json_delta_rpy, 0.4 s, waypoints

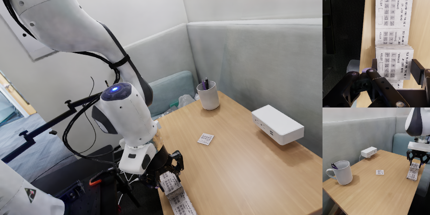R 346 -19 52, -1 0 -100, 100 1 -1, 54. Camera 379 -370 503, 11 87 -49, 87 -32 -37

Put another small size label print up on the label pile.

{"arm": {"position": {"x": 6.4, "y": 4.6, "z": 5.3}, "rotation": {"roll": 0.1, "pitch": -0.1, "yaw": 0.9}, "grip": 0.88}}
